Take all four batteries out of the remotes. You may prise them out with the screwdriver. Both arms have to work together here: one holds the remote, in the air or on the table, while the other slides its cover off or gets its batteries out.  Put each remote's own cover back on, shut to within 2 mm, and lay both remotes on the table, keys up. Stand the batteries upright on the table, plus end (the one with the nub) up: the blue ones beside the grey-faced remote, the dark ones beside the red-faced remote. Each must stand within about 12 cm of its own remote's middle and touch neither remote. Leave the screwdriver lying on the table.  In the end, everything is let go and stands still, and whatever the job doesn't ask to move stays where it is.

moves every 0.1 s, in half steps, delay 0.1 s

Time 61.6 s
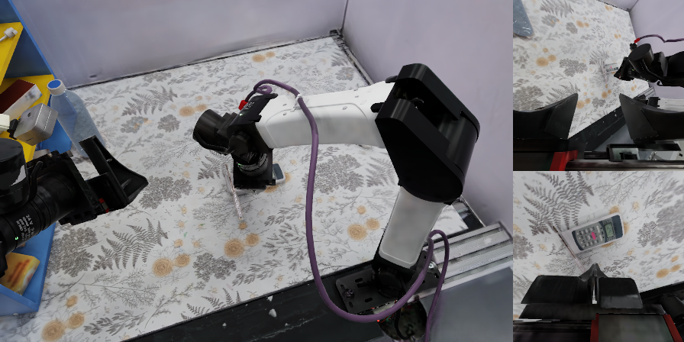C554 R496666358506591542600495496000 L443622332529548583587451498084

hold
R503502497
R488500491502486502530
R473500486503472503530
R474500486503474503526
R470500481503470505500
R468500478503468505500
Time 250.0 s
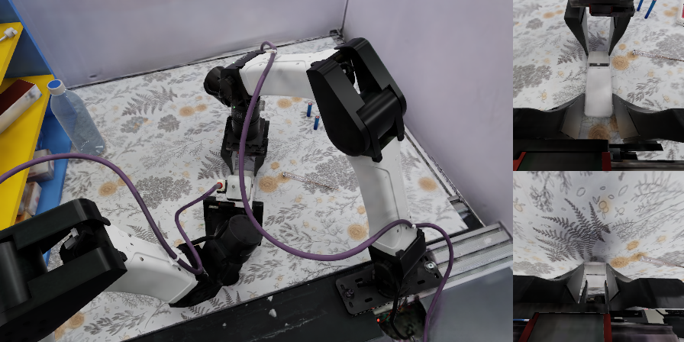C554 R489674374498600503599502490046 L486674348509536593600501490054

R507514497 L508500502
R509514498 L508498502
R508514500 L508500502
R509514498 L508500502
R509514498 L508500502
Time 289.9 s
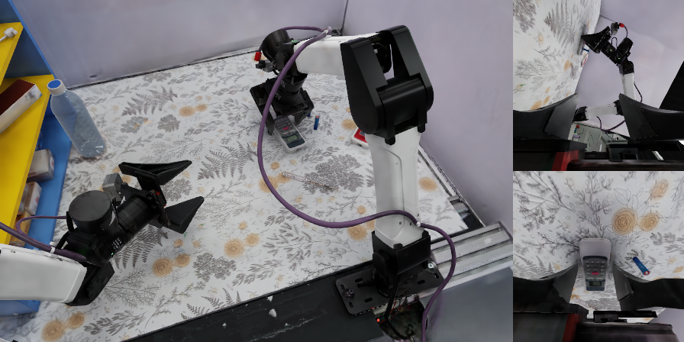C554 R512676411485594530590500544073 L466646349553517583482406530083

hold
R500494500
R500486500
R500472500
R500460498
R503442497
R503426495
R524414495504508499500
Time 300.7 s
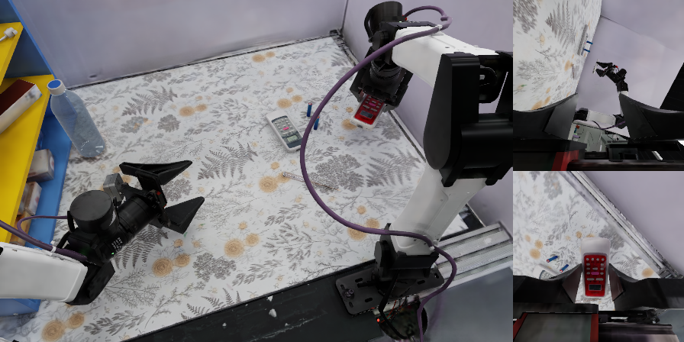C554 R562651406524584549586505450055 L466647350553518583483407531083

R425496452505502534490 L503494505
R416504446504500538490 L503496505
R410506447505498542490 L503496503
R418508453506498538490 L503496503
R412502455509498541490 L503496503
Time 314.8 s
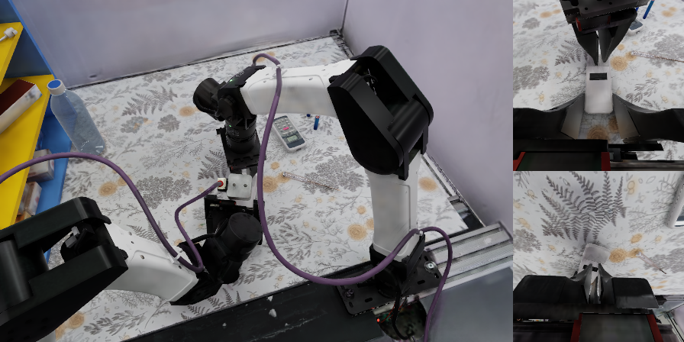C554 R490671366497599516597499525013 L487674349510536593599500489055

R499520506 L498504498
R494520509 L500504498
R493514511
R493508511
R493508511
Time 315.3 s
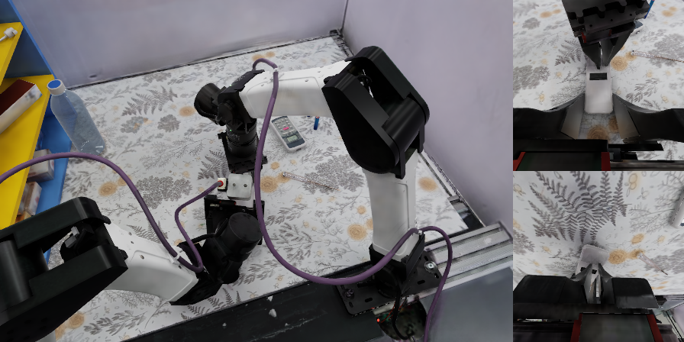C554 R490673366497599516597499524013 L487674349510537592599500489055

R493508511
R493508511
R493510511
R494508509
R494508507
R495508505
R497508505
R497508503
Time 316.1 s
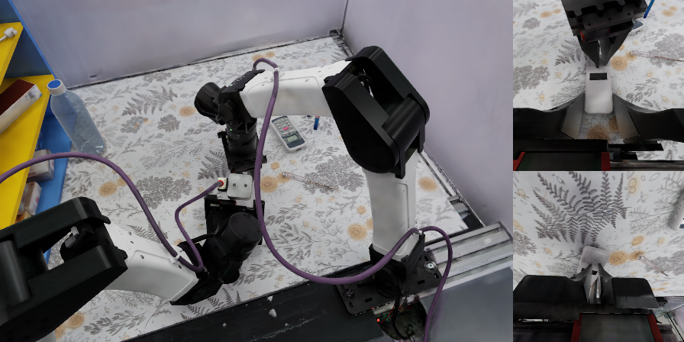C554 R490673367496599516597500524012 L487674349510537592599500489055

R497508503
R498508502
R498508502
R498508502
R498508502
R498508502
R498508502
R498508502
R505518505
R513528507
R517536516
R520544527
R517540543
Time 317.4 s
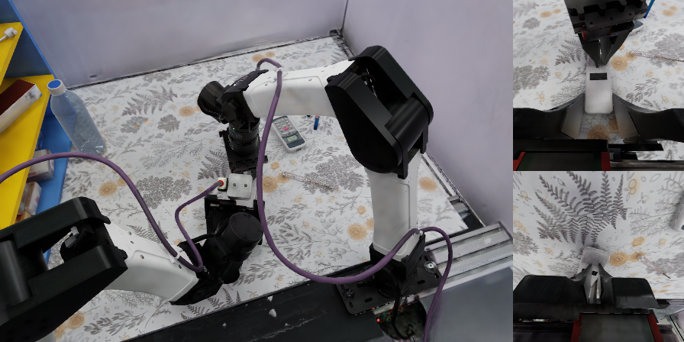C554 R490673367493599515597504523012 L487674349510537592599500489055

R515538559504498493500
R512534573504498491500
R509530586509498490500
R510530574510498490500
R508530555512496491500
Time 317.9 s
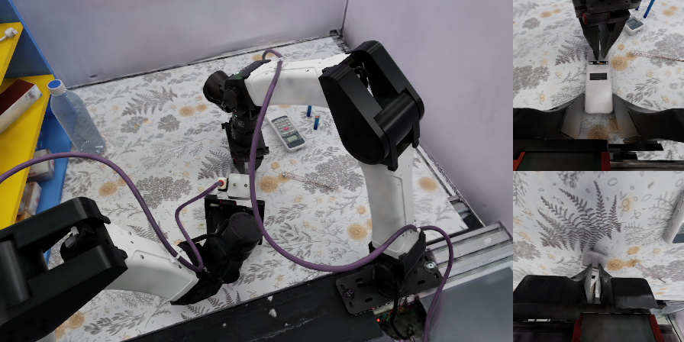C554 R490673374492599511597505522012 L487674349510537592599500489055

R502506500512496492500
R496480454510496492500
R497478440506496491500
R502476439502498490500
R502480447493498494500
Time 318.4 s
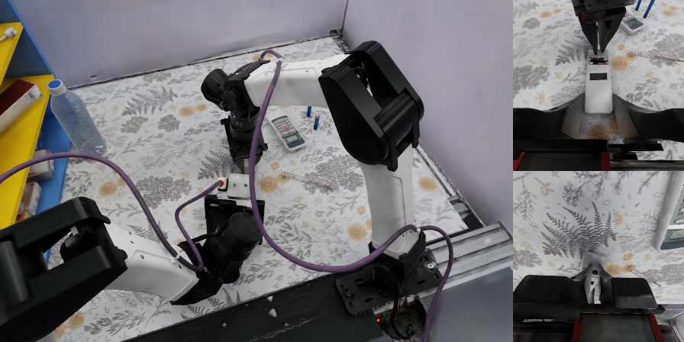C554 R489673375494597522597500523012 L487674349510537592599500489055

R504482454490500498500
R504482456488498497500
R504482456488498497500
R504482456488496497500
R504482456488496497500
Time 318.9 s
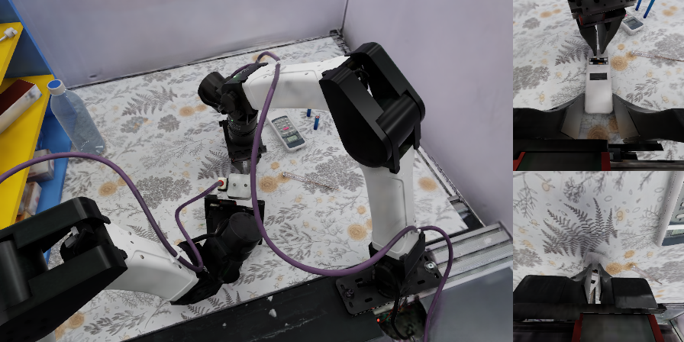C554 R489673375495597522598500522012 L487674349510537592599500489055

R503484458488496497500
R504484472492498498500
R504484493
R499484506
R495486511505502505500
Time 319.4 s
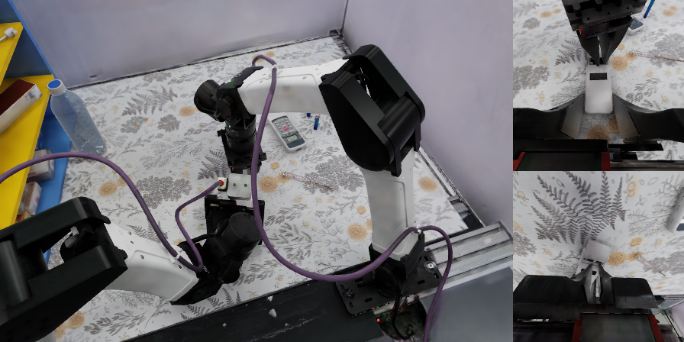C554 R490672367497599515597499525012 L487674349510537592599500489055

R495492513505502505500
R495496513
R495500511
R498502510
R498502510
R498502508
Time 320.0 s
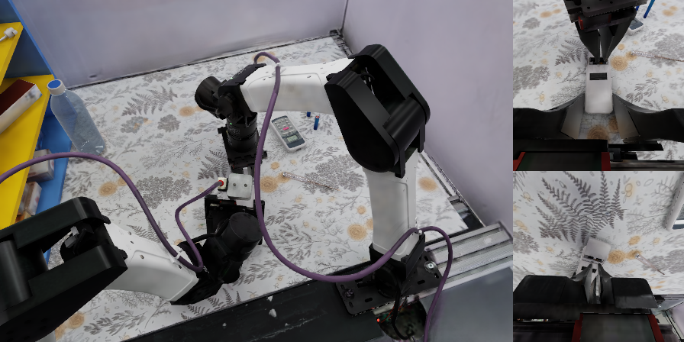C554 R490671368496599516597500524012 L487674349510537592599500489055

R497502505
R497502503
hold
hold
hold
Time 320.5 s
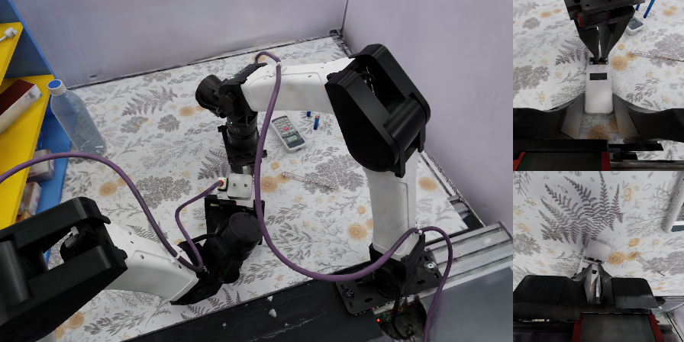C554 R490671369495599516597501524012 L487674349510537592599500489055

hold
R500492500
R500480500
R501482521504508499540
R501484541508518500540
R503490560512526501540
R507498569515532497518
R507506551510524494513
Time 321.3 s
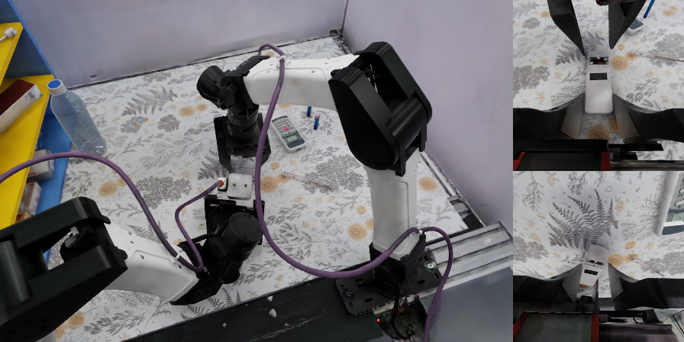C554 R489668375494598521599503515063 L487674349510537592599500489055

R505512548510522494500
R504510546509520496500
R503508550511520496500
R502506544511516496500
R501506539509514496500
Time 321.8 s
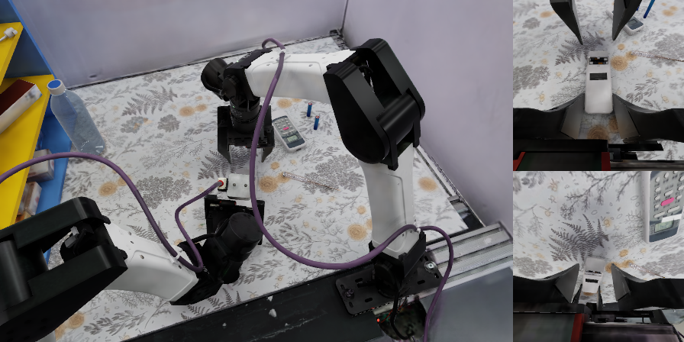C554 R490669382498597525600501503067 L487674349510537592599500489055

R501506533509512496500
R500506535509514498500
R502506535509514496500
R502506535509514496500
R500506535509512496500
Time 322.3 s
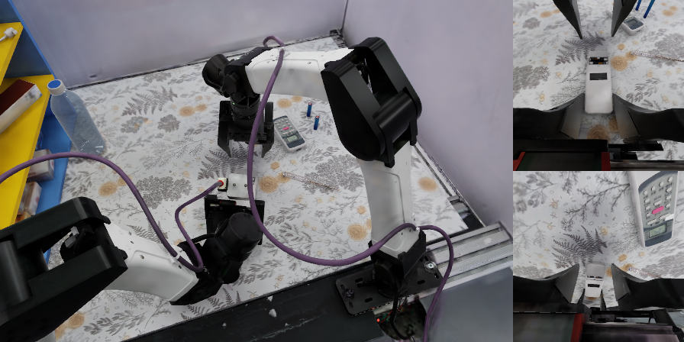C554 R490669385499596527600501498067 L487674349510537592599500489055

R501506531507510495500
R502506525505508497500
R501506521505506497500
R503506515505504497500
R501506513505504495500
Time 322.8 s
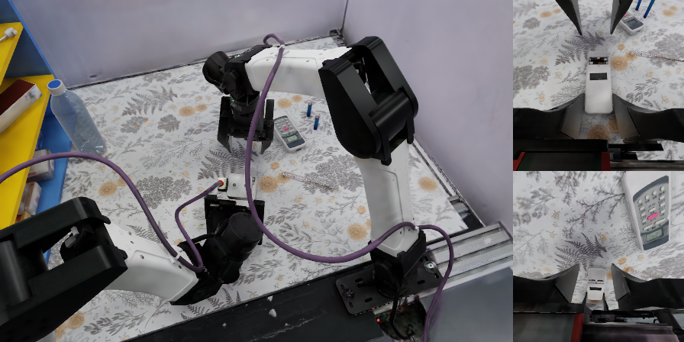C554 R490669387500596529600502495067 L487674349510537592599500489055

R501506513503502495500
R502506511
R500504508
hold
hold
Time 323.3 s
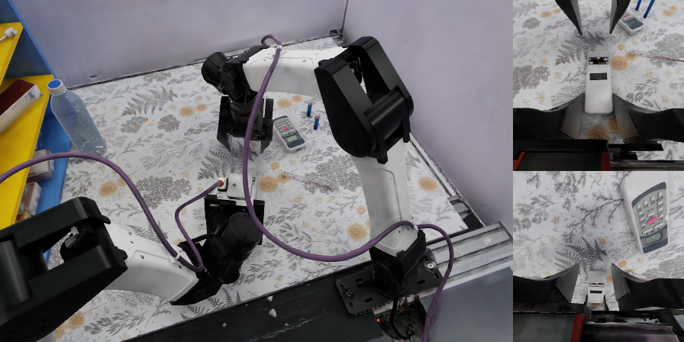C554 R490670389502595531600500493067 L487674349510537592599500489055

hold
hold
R501500496
R501500496
R501500496
hold
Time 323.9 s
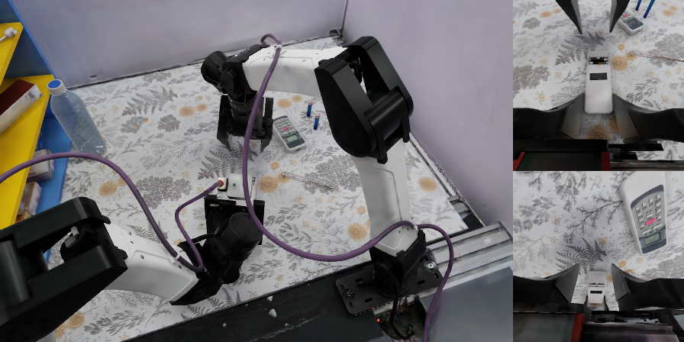C554 R490670389502595531600500493067 L487674349510537592599500489055

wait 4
R500506490493500503500
R501512480485502503500
R498518471477502503500
R498522465472504504500
R498522463470504505500
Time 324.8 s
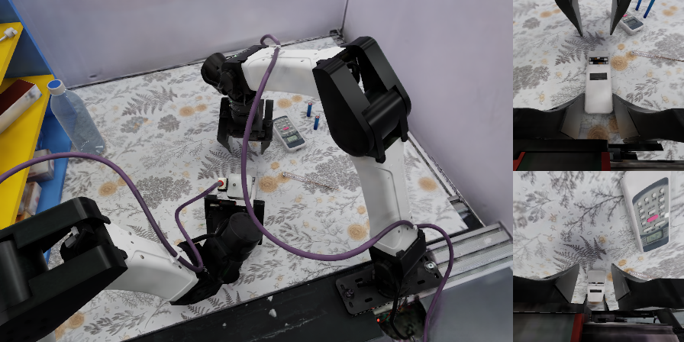C554 R490672387503597524600498493067 L487674349510537592599500489055

R499520459468504507500
R499512469476504507500
R496510470476504507500
R496510470478504507500
R496510470478504507500
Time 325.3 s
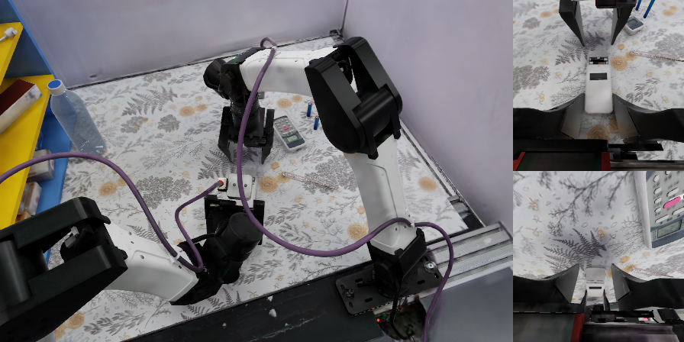C554 R491675383502599513600499492067 L487674349510537592599500489055

R496512470478504507500
R498510471478504505500
R496510470478504505500
R498508475480504506500
R497504479485504505500
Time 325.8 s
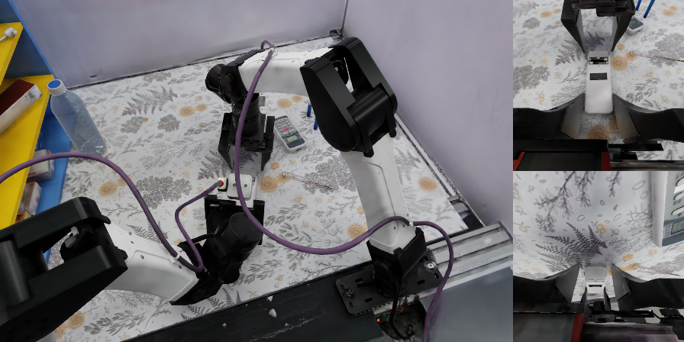C554 R491677379501600504600499491067 L487674349510537592599500489055

R497500485487504505500
R498498489491502504500
R498498489491502504500
R500498490493502505500
R500498490493502503500
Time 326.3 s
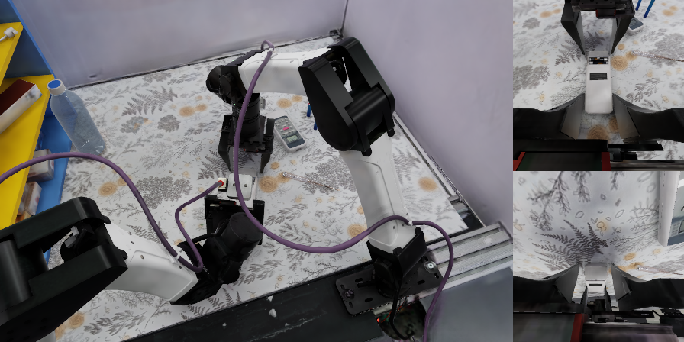C554 R490677378500600500600500491067 L487674349510537592599500489055

R499500494
R499500494
hold
hold
hold
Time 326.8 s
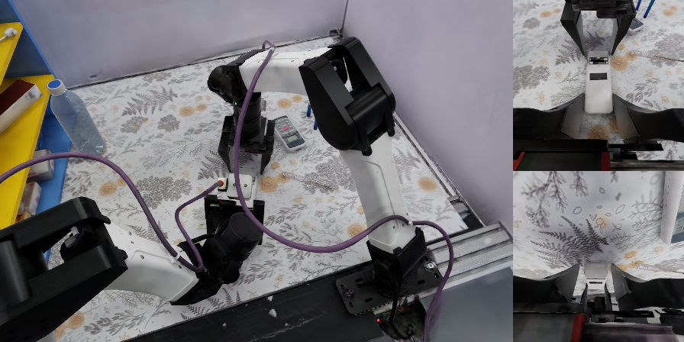C554 R490677377499600498599500490067 L487674349510537592599500489055

R500502500500500500494
R500502500500500500494
R500500500500500500488
R500500500500500500488
R500500500500500500488
R500500500500500500488
